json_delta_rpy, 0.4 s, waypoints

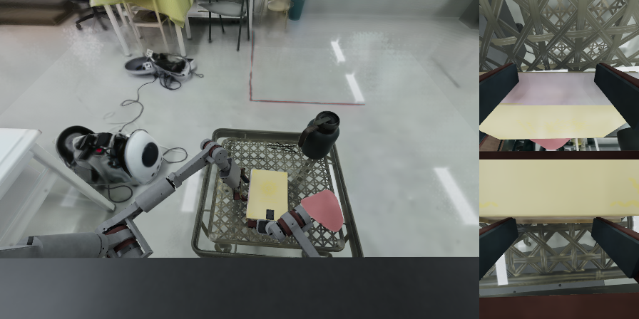R 373 -107 15, 36 -4 -93, -13 -99 0, 77. L 515 -34 15, -6 -42 -91, 99 -13 0, 78. Base. Head 0 55. Camera 113 -1 819, 58 0 -82, 0 -100 0

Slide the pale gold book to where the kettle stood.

{"right": {"position": {"x": 38.7, "y": -25.2, "z": 0.1}, "rotation": {"roll": 0.0, "pitch": 0.0, "yaw": -0.1}}, "left": {"position": {"x": 38.5, "y": -26.6, "z": -0.1}, "rotation": {"roll": -0.2, "pitch": 0.1, "yaw": -0.1}}, "base": {"forward": -0.1, "left": 0.0, "turn_left": 0.0}, "head": {"pan": 0.0, "tilt": -0.1}}
